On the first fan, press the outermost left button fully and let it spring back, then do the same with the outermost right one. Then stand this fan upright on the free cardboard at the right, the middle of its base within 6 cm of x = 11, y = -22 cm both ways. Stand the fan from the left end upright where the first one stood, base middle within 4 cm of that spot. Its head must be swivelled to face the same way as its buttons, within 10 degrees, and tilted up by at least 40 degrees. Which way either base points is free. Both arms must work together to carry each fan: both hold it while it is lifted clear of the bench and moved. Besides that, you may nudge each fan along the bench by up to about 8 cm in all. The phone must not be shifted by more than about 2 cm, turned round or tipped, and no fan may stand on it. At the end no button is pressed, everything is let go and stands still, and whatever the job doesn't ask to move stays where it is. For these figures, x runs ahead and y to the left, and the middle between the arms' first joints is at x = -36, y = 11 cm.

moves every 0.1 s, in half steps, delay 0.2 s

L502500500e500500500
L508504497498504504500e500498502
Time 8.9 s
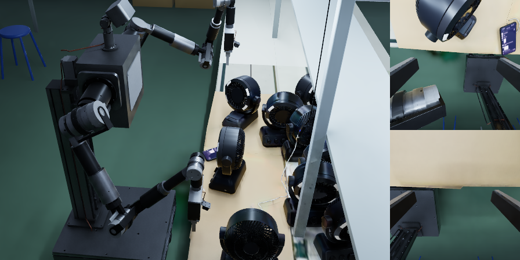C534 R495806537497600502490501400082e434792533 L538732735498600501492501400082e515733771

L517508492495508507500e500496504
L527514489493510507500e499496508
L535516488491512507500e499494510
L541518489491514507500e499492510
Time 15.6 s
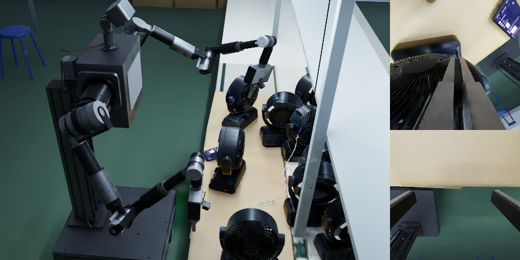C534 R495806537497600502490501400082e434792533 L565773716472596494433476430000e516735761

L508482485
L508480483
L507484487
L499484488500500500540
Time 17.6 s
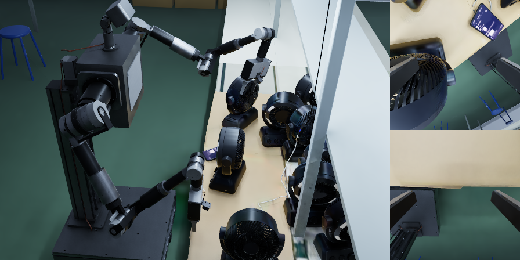C534 R495806537497600502490501400082e433792535 L560760704471596493433475430082e517733749

R505514526498502496500e492508519
R515542593490506487500e470524572
R520558675487508475500e445536629
R517538738494510462500e422530664
R508496759505510455500e413514669
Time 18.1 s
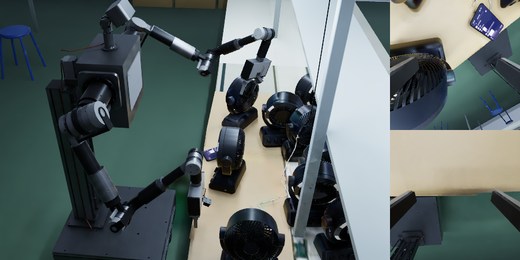C534 R499812550506600496485496401082e429795544 L560760704471596493433475430082e517733749

R499460732513508456500e420498644
R495456648511504471500e448492591
R495478559505500491500e480494537
R497496510
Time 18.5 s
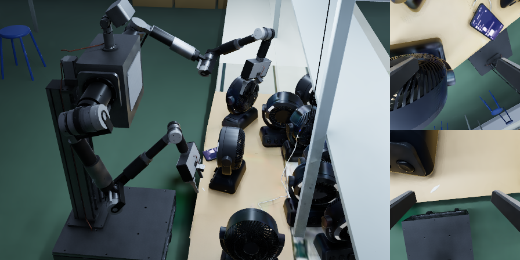C534 R501809598536593497478505403082e414798574 L560760704471596493433475430082e517733749

hold
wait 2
R504504504498502496500e494502499
R518514516493506489500e486502500
R528524535486506480500e478504499
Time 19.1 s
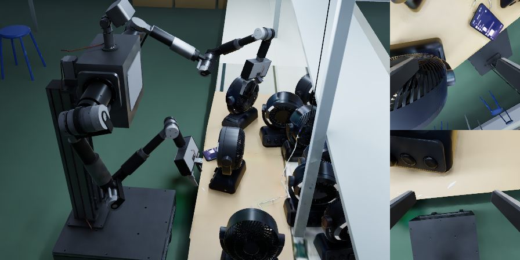C534 R501808603538592498477507403082e411797578 L560760704471596493433475430082e517733749

R533526555480504470500e471504497
R531520573480500462500e467504496
R522512588483494458500e465504496
R511504593487488459500e469504496
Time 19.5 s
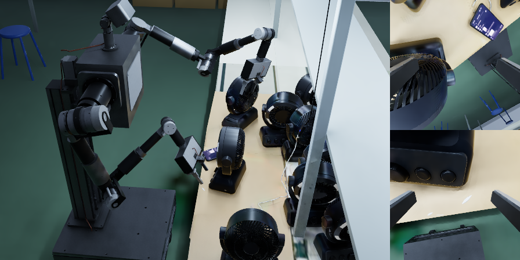C534 R508812611555582485473501404082e407798578 L560760704471596493433475430082e517733749

R500500587490486467500e475502495
R493500559496488480500e486502498
R495502523499494494500e494500497
R498500504
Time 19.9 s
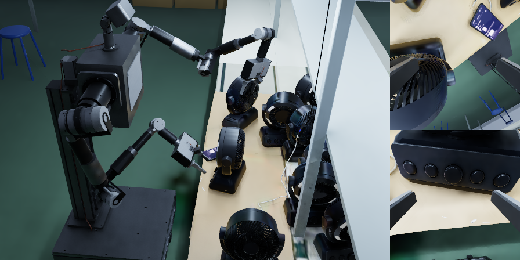C534 R510812629577562484480500402082e401799577 L560760704471596493433475430082e517733749

hold
hold
hold
R507502509500500500460
R514502518500500500460
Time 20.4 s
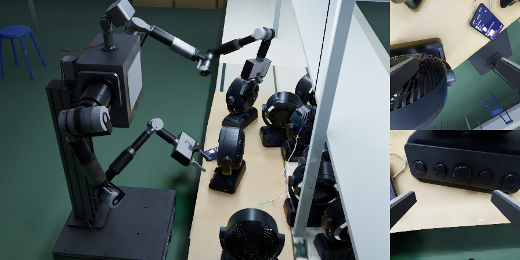C534 R510812631578561485482500402082e401799577 L560760704471596493433475430082e517733749

R517502522500500500460
R516502520500500500460e533498506
R516502520500500500476e539498504
R519500522500500498493
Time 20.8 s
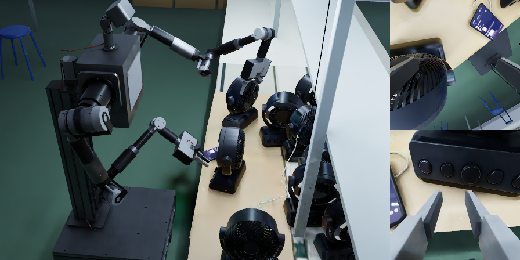C534 R513813634578561485481499402015e403798579 L560760704471596493433475430082e517733749

R517500524
R515502522
R516502520e537496504
R518502520e544496499
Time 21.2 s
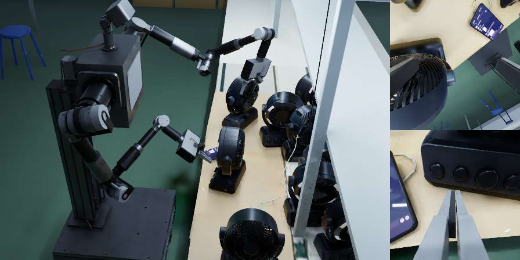C534 R516814638578561485481499402000e409797581 L560760704471596493433475430082e517733749

R522500520
R518502518
R519506508
R524508501e535498488
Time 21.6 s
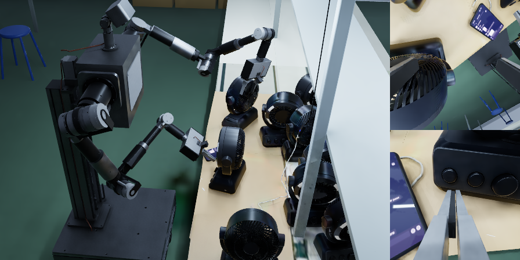C534 R520815642578561484481499402000e416796582 L560760704471596493433475430082e517733749

R526510497e541498485
R524506495
R516506496
R512506497
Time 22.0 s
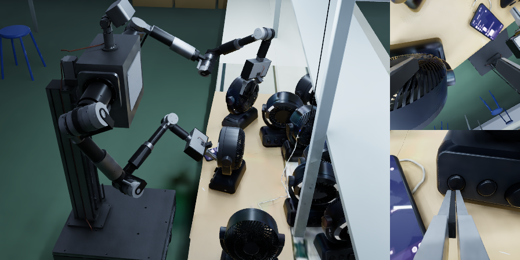C534 R525816643578561485481500402000e422795582 L560760704471596493433475430082e517733749

R511506495e521498488
R511506495e524498485
R508502497
R504500498
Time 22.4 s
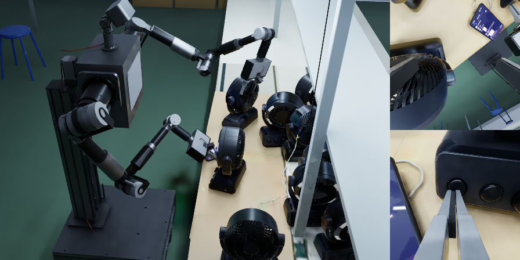C534 R527817643578561485481500402000e424795580 L560760704471596493433475430082e517733749

R492494503
R481488506
R479486508
R483490508
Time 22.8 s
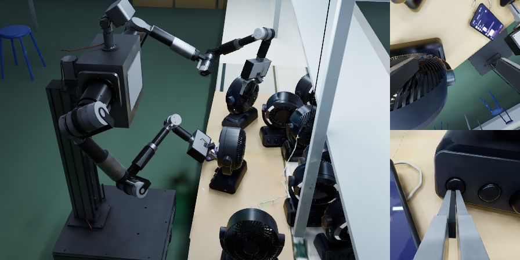C534 R527817642578561485481500402000e425795580 L560760704471596493433475430082e517733749

R485486508
R483480508
R483480510
R485484508e506498501
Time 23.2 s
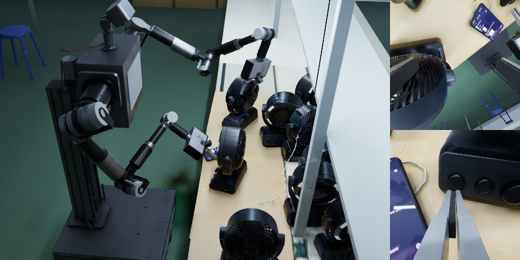C534 R523813644578561485481500402000e424795581 L560760704471596493433475430082e517733749

R492492503e510498497
R500496500
hold
hold
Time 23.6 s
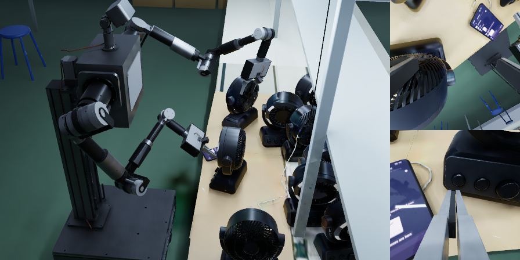C534 R521811645578561485481499402000e424795581 L560760704471596493433475430082e517733749

hold
R497500490
R492502479
R491504473
R491504475
R491504477
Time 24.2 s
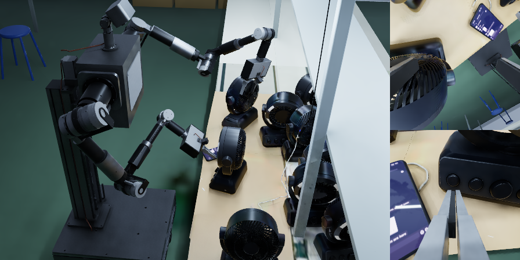C534 R520811642578560485481500402000e423796579 L560760704471596493433475430082e517733749

R491504475500502500500
R489504473
R491504477
R491504477
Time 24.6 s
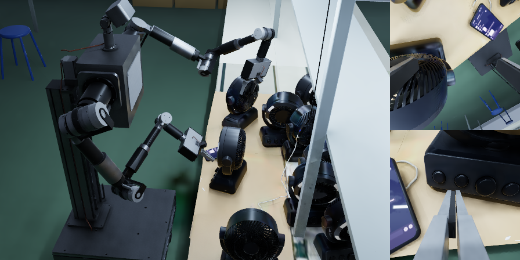C534 R518812637578560485481500402000e421797575 L560760704471596493433475430082e517733749

R491504475
R489504473500502502500
R491502475
R491502477
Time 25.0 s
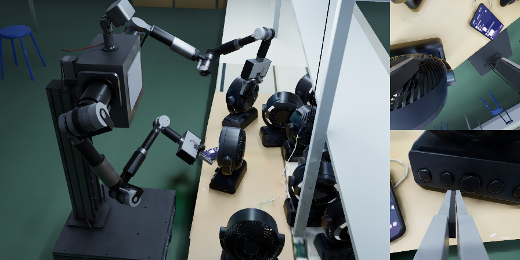C534 R516812632578561484480500402000e419798570 L560760704471596493433475430082e517733749

R489504475
R491504473e476506487
R491502477498502500500e475504491
R489504477
